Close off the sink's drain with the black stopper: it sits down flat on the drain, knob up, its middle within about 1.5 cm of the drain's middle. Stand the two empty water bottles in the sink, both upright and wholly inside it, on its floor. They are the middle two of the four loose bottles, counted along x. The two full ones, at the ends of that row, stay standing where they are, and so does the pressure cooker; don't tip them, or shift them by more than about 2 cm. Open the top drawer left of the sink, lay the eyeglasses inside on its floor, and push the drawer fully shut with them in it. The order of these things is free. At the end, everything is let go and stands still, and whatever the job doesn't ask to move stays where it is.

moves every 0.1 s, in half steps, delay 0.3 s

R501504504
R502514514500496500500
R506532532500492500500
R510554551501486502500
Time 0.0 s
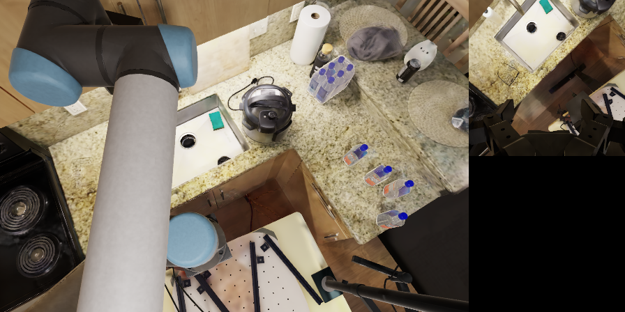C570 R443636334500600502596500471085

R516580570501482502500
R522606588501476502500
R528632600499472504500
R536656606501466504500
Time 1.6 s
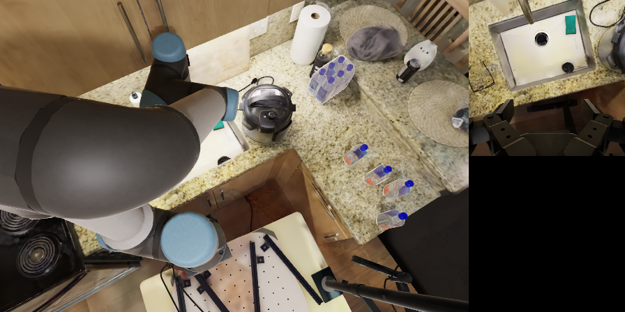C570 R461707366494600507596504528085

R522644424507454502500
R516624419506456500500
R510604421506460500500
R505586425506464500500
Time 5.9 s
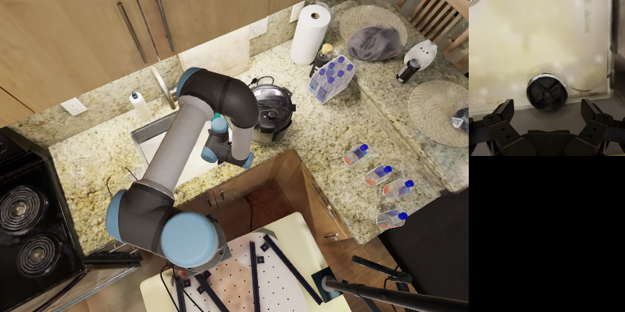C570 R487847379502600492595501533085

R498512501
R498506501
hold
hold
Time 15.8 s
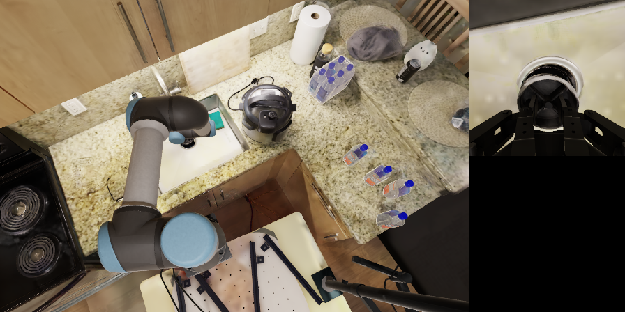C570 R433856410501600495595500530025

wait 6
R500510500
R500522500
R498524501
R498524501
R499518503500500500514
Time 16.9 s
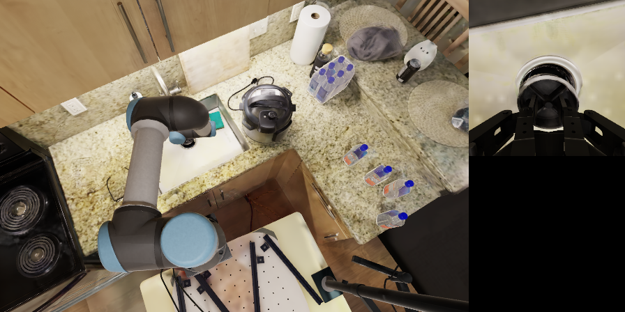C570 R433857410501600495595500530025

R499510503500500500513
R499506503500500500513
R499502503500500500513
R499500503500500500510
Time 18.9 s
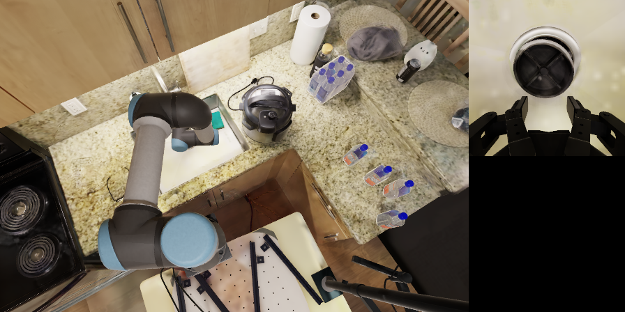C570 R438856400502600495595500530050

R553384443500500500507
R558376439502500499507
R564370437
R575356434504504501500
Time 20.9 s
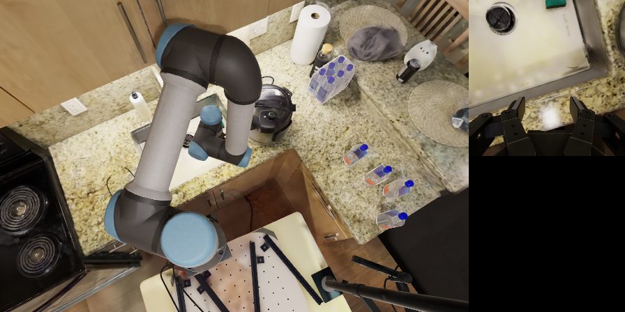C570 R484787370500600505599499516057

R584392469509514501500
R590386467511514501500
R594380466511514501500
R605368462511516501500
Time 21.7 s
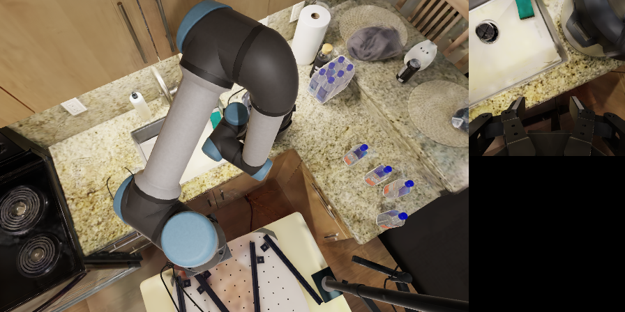C570 R505762363500599513600499504057

R539446483504506501500
R522468489
R511482494
R503490497
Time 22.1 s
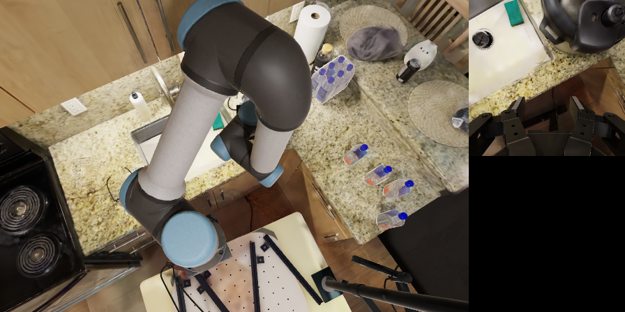C570 R516749359500599516600500498057

R501494497
R499496498
hold
hold
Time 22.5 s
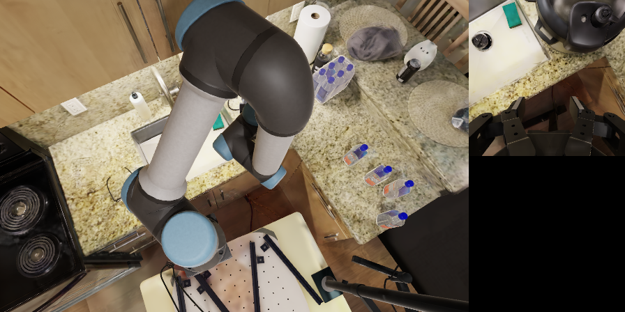C570 R517747359500599517600500498057

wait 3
R510504505500502500500
R539510517502508499500
R586522533502518499500
R644536548504528499500
R706548558504540499500
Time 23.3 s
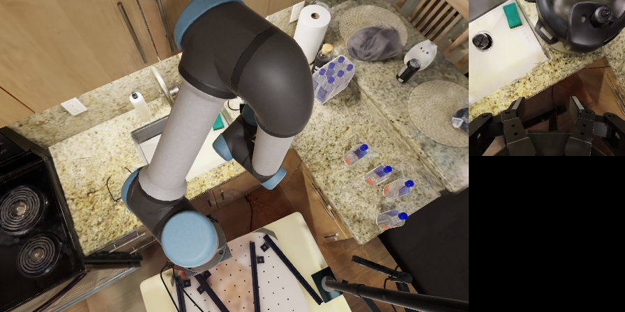C570 R518746359500598517600500497057

R763562561505550496500
R720552545503542497500
R757558535505550496500
R791564518505556496500
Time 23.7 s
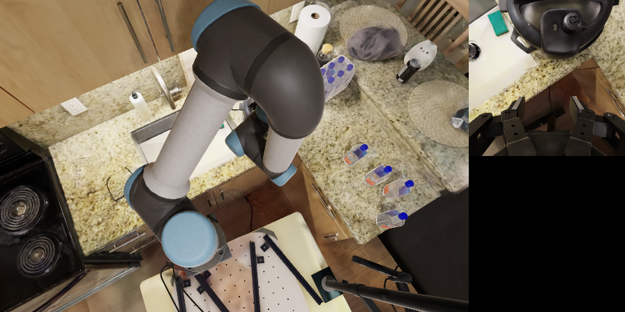C570 R536751365503598519599499485057

R740552509506546498500
R781560492506552498500
R710546485504540499500
R751554466505548496500
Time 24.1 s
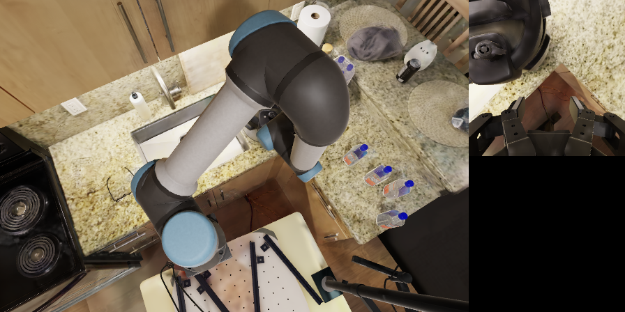C570 R567757369509598520594498465057

R788560441507554496500
R738550445505546496500
R766556419505552496500
R693542434504538499500
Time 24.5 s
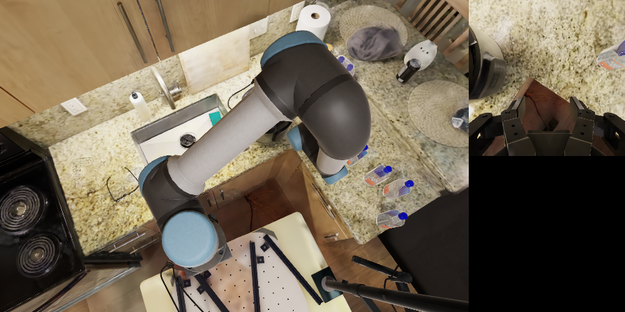C570 R596763367514597520585498448057

R715546412505544496500
R727548389505546496500
R683538408505538496500
R686540392505540496500
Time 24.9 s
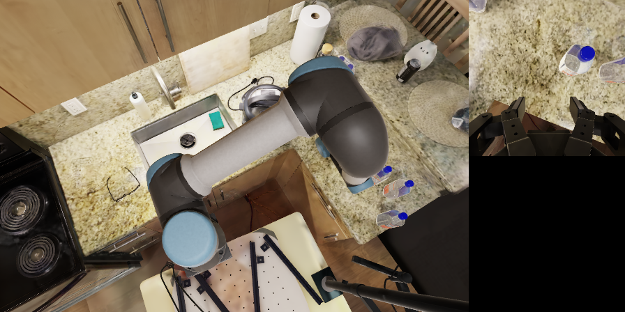C570 R625769359519596519574499432057

R671536391505538496500
R653534394504534499500
R621528411504528499500
R580520436502520499500
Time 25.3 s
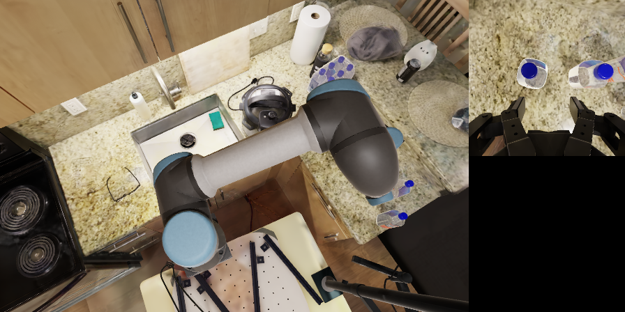C570 R649773347524595518561499421057

R548514459500512500500
R524510478500506500500
R511508488
R504508494
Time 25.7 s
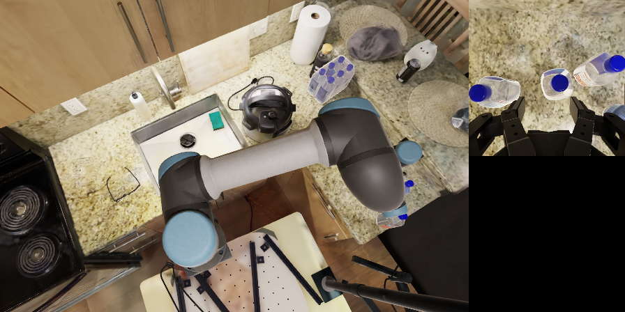C570 R663775337527595516552500415057

R501506497
R501506497
R499504498
hold
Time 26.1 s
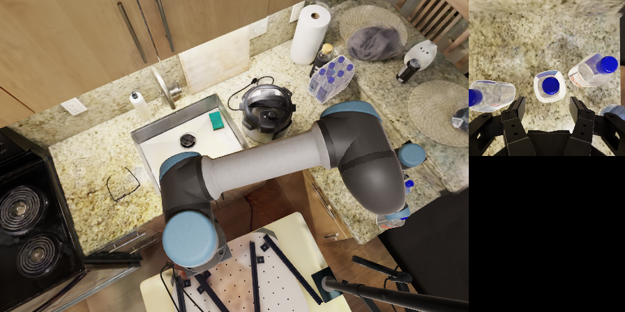C570 R664776336527595516551500414057

hold
hold
hold
R510504505
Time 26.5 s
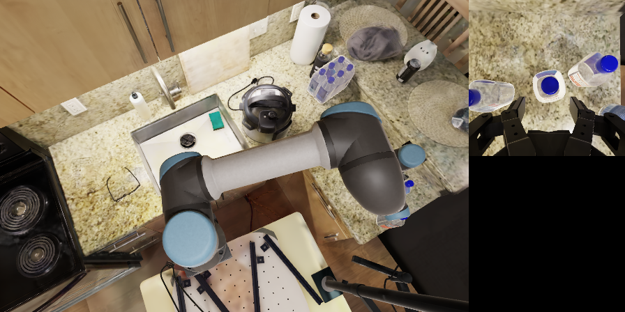C570 R664777336527595516551500414057

R520510508
R529516512
R534520514
R535522516
R525528513500500500492
R518536511500500500492
R509542508500500500492
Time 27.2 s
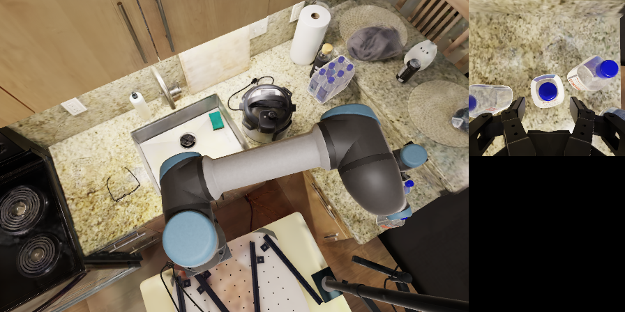C570 R668779337527595516551500414057

R504542507
R502532506
R500520506
R500510506500500500460
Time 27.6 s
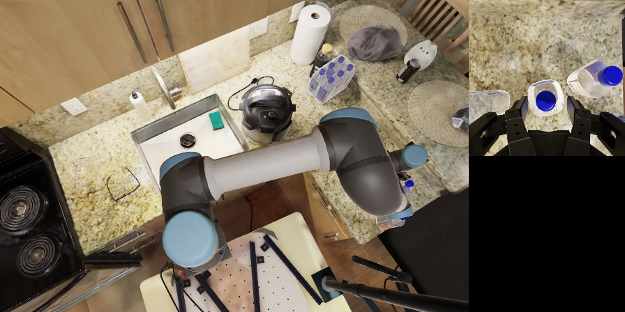C570 R670783337527595516551500414049

R500504506500500500460
R499502504500500500460
R499500504
R499500504500498500463
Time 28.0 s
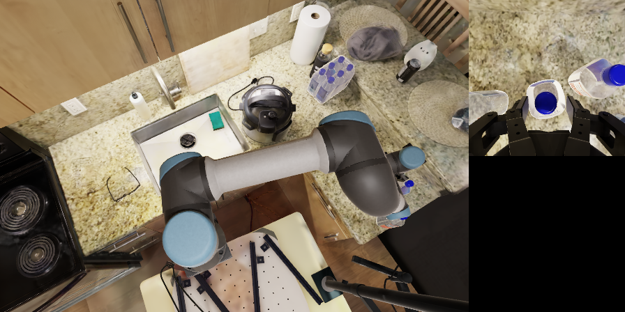C570 R670785337526595515550500414049

R499500504500498500473
R499500503500498500473
R498500501500500500473
hold
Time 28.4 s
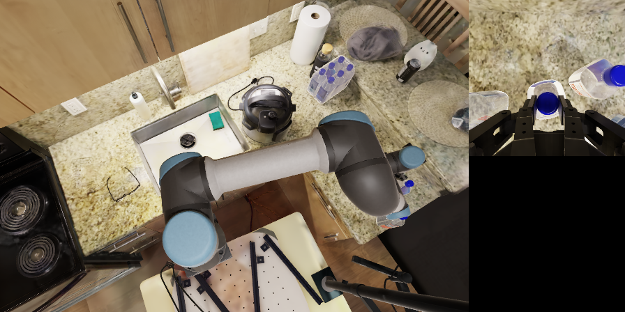C570 R670785338526595515551500414027

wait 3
R493474498
R486446496
R458416488
R434392483
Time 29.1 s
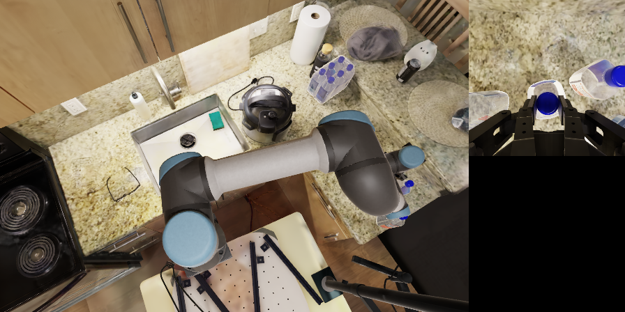C570 R670785338526595515551500414027

R404382476
R385380470
R371382466
R364384464
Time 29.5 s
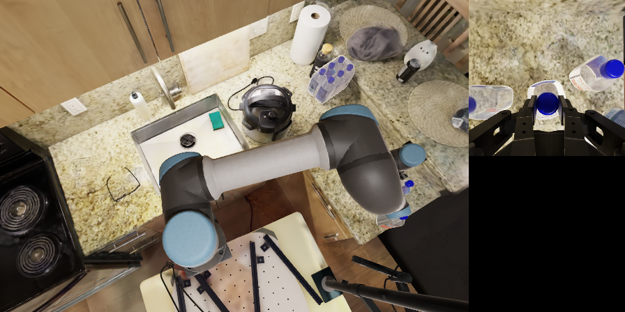C570 R664776337526595515551500414027

R396410470
R400414471
R403416472
R426434478
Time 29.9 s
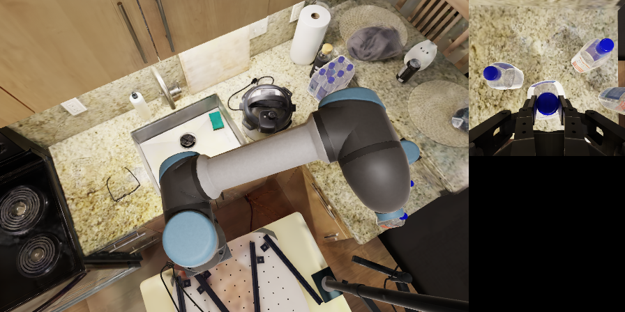C570 R648763333526595515551500414027

R449452485
R472468490
R489480493
R499488496
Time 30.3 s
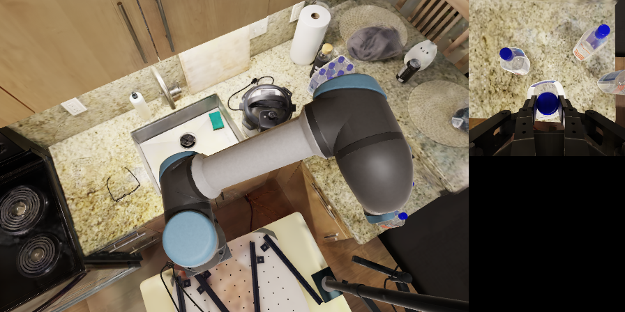C570 R638756331526595515551500414027

R503490497
R503492497
R504494499
R504498499
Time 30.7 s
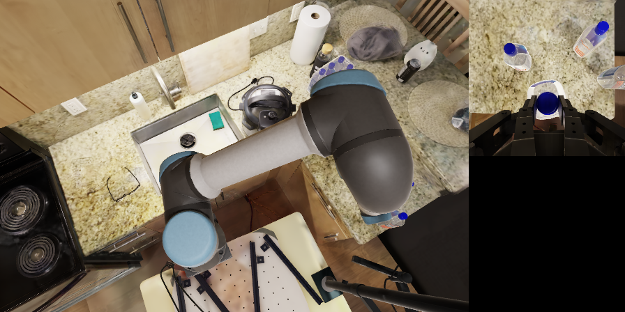C570 R635754330526595515551500414027

hold
hold
hold
hold
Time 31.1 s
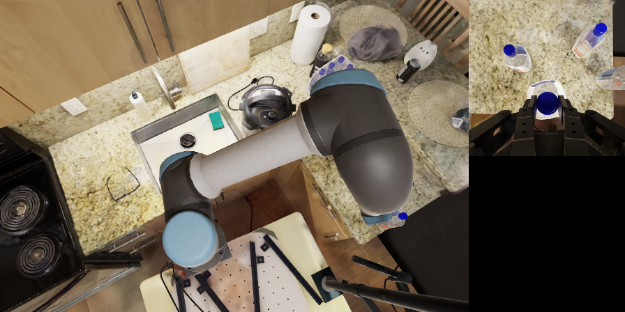C570 R636753330527595516551500414027

R492502507500496500490
R464506526498486501490
R425510554499470503490
R372516585497452503490
R317518611495432504490
R264518630495414504490
R303514605495428504490
R267510606497416503490
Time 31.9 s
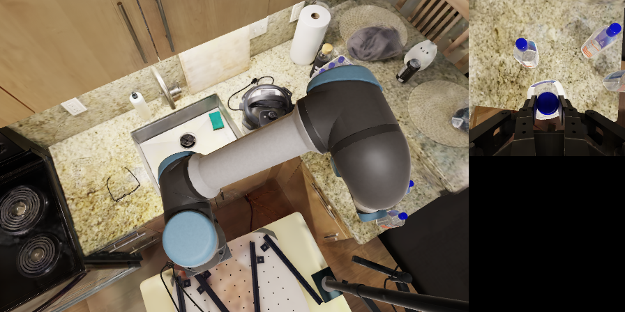C570 R626754337524596518562500421027

R234508602497406503490
R282504578497424503490
R240502575499410503490
R304500550499434503490
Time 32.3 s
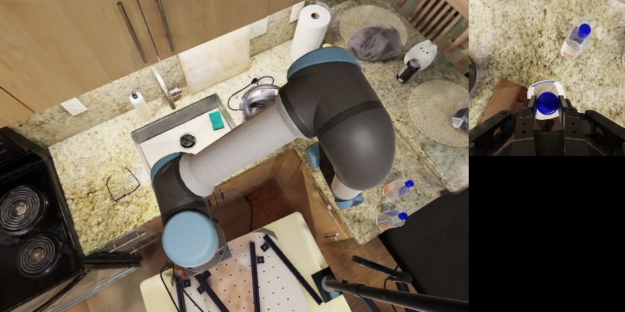C570 R600756350515596523585499447027

R263496547501420502490
R224490536501408502490
R271490527501424502490
R242486513503412501490
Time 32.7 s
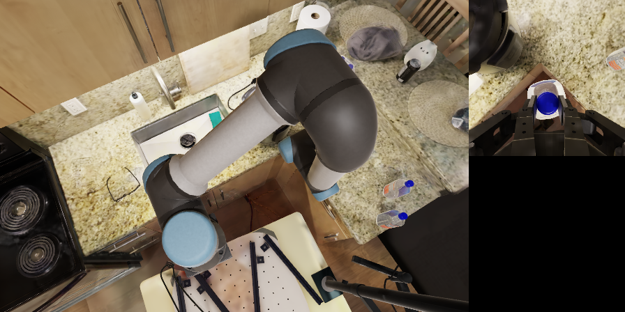C570 R573756359506596526597500477027

R231480498504408501490
R286482493504426501490
R275478480504422501490
R282476469505424503490
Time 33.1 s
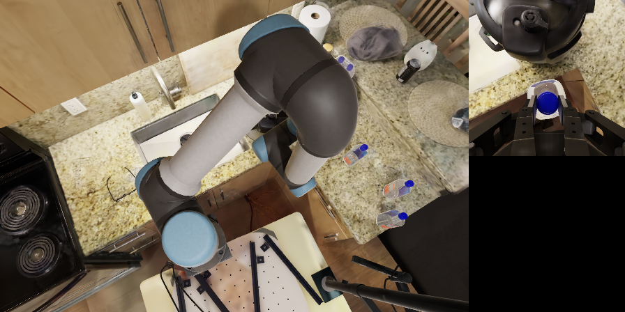C570 R543755362496596527599501512027

R288474461505426503490
R310474458505434503490
R354480463505448503490
R404486474503466501490
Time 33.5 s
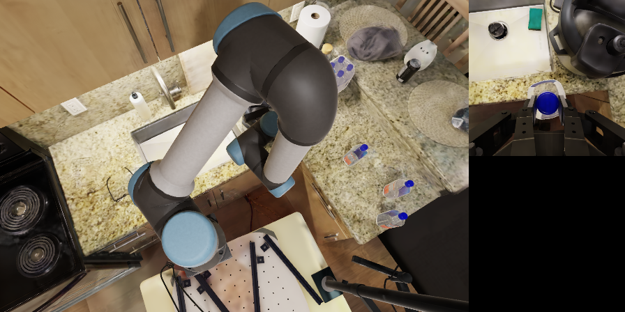C570 R516753360487596526590500544027

R442490483503480501490
R468494491500490500490
R482496495
R489498497
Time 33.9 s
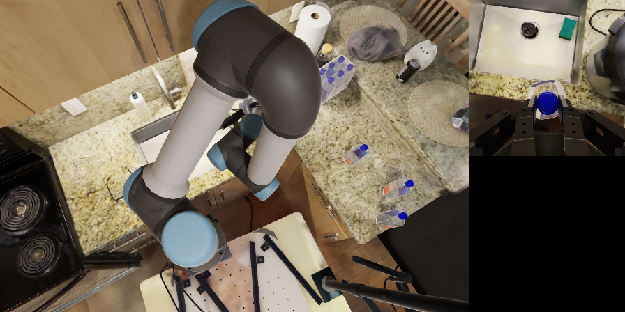C570 R501751356482595524580500560027

R492500496
R495500497
R497500497
hold
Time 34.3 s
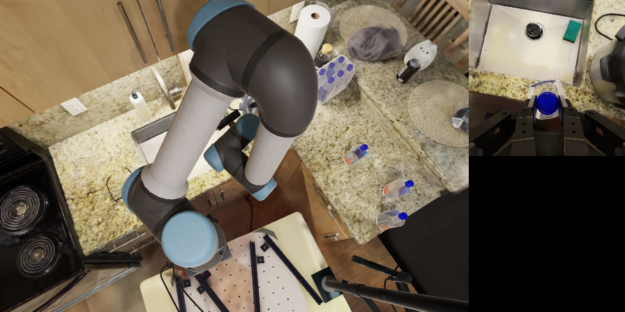C570 R498750356481595524578500562027

hold
R496506506
R481522521
R457548541499498498490
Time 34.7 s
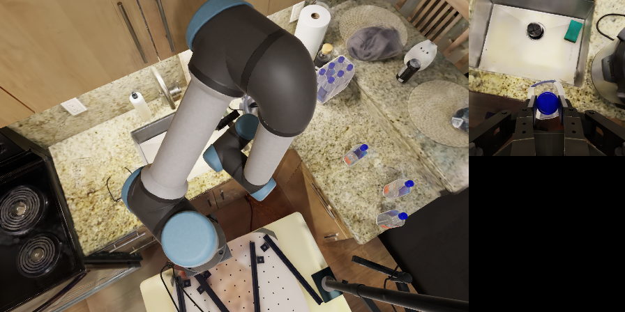C570 R497750355481595524578500562027

R424582564497496499490
R383616582497494497490
R337650588497494497490
R363626569497494499490
R328650559497494499490
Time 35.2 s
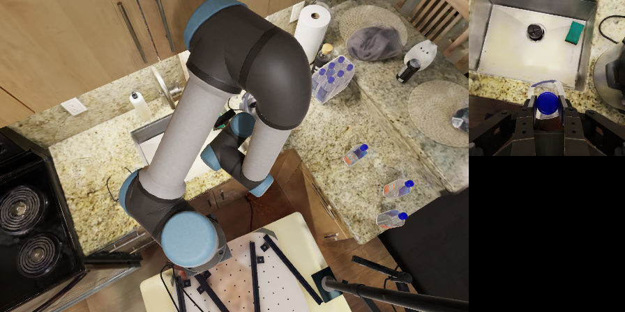C570 R491756361481595523577500563027

R296670538499494498490
R331640525
R299662503500494500490
R280676474
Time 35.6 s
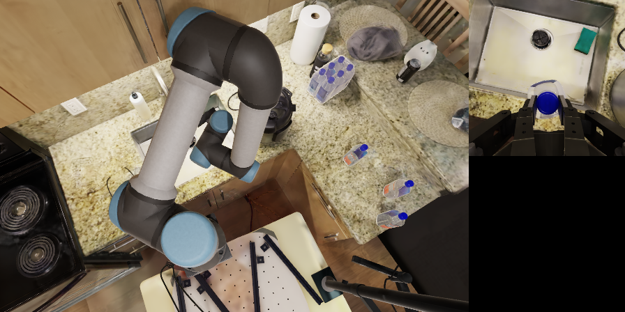C570 R475771369481596522576500565027

R321644471
R306656447503496501490
R312656424503496503490
R353622434
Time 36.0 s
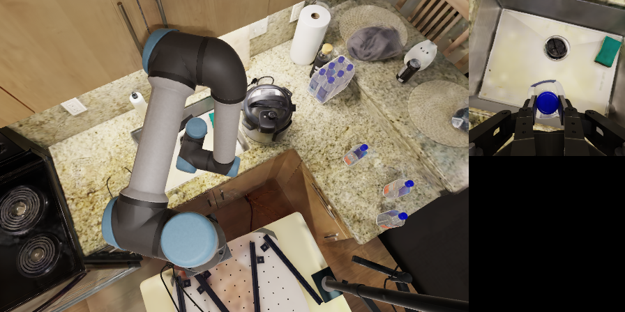C570 R448792370481596521574500567027

R359620419503496503490
R381606418
R406588429
R435562447
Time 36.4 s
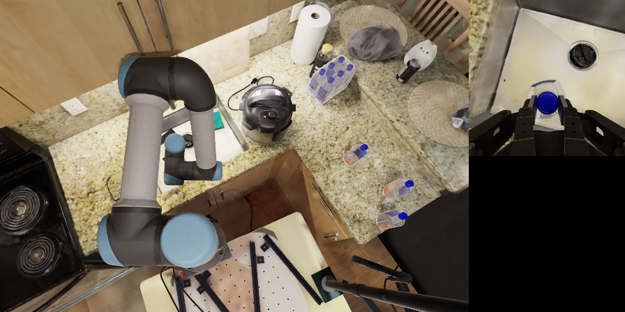C570 R430807364480596522573500568027

R462540466
R479522481
R491514490
R496508495
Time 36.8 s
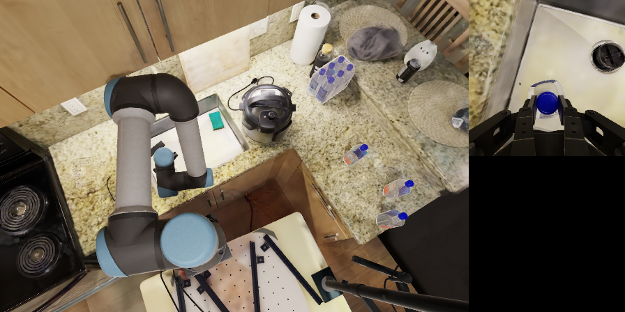C570 R417817355479595522573500569027

R499506498
R499506498
hold
hold
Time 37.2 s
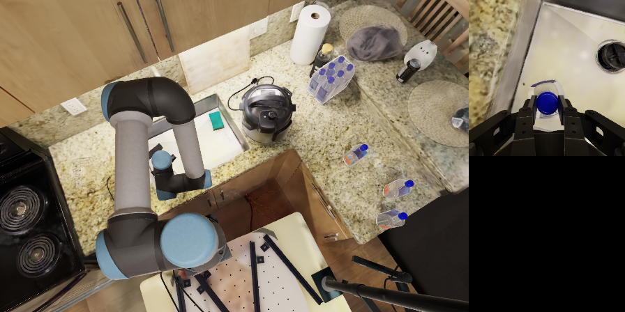C570 R416819354479595522573500569027

hold
hold
hold
hold
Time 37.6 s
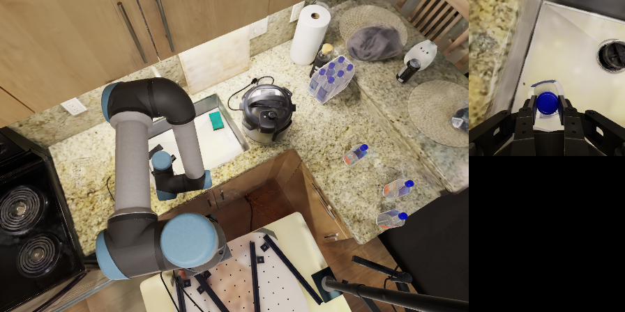C570 R416819354479595522573500569027

R501508502
R500520500
R500522500
R500522500
R500516500500500500528
R500510500500498500528
R502506499500498500528
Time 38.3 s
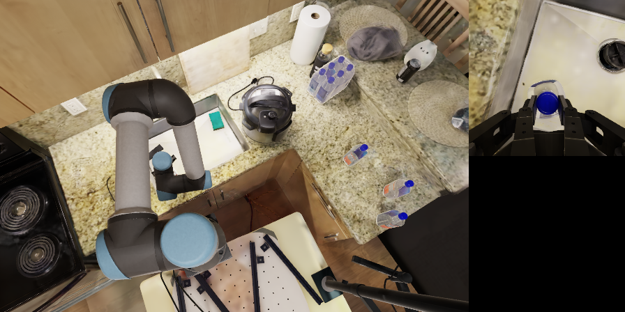C570 R416821354479595522573500569027

R502502499500500500528
R502500499500500500523
R500500500500500500508
R506468500
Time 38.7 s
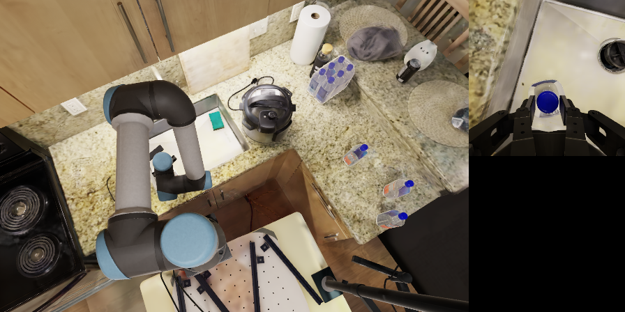C570 R416822354479595523572500569047

R510436499500502500500
R544406501498510501500
R577384503498516501500
R611374504498524501500
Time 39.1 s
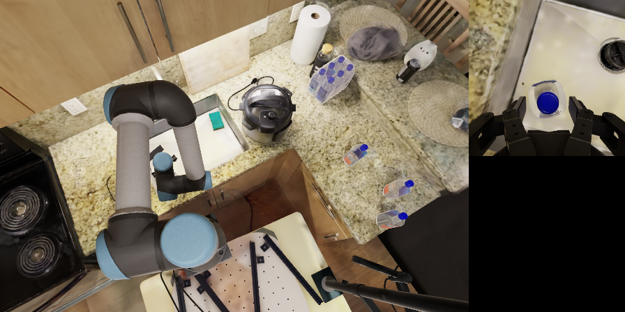C570 R416821353479595522572500569055

R633372503498528501500
R608402503500524500500
R614402503500524500500
R621402503500526500500
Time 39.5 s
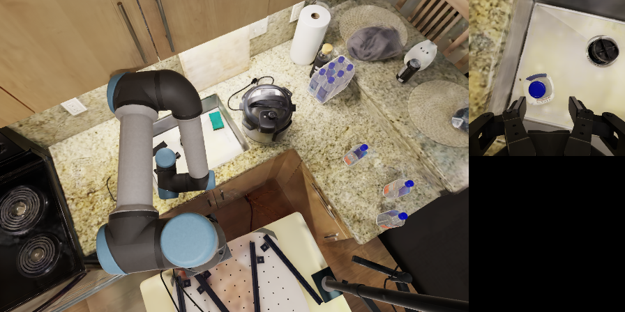C570 R426808354481595523577500564055

R635392503499528498500
R646384504499532498500
R616408503499524498500
R618406502499526498500
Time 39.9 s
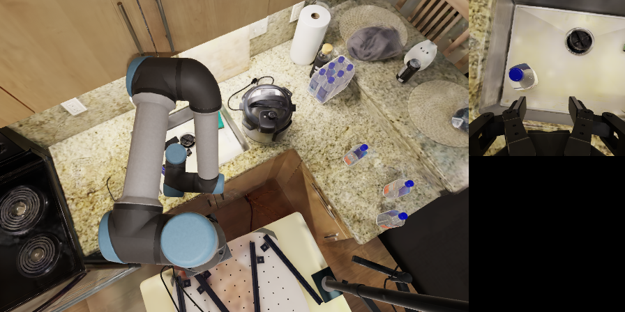C570 R438798354483596524583501556055

R623404503497526499500
R635394503498528501500
R647386501498532501500
R616410501498524501500
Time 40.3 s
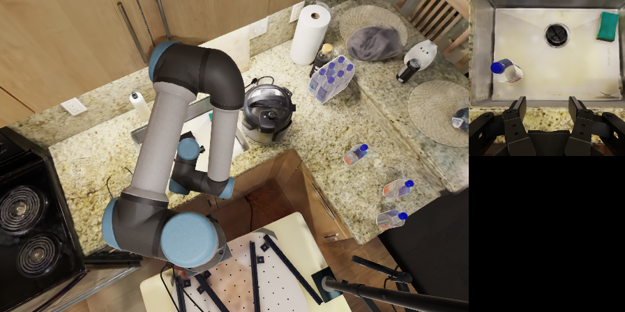C570 R455785354487596525589500545055

R618408500497526499500
R621404499497526499500
R634394499497528499500
R647386499497530499500
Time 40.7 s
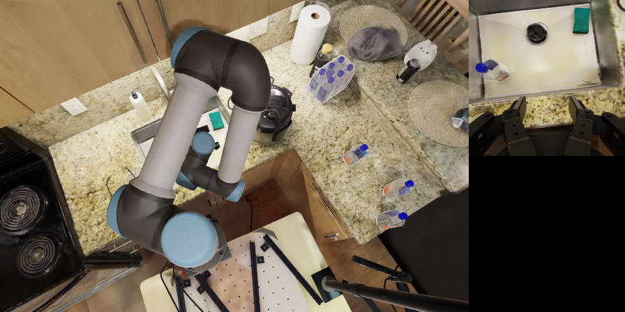C570 R471773355490596526594501535055

R615410499499524498500
R619408498499526498500
R623406496499526498500
R630400498497528499504
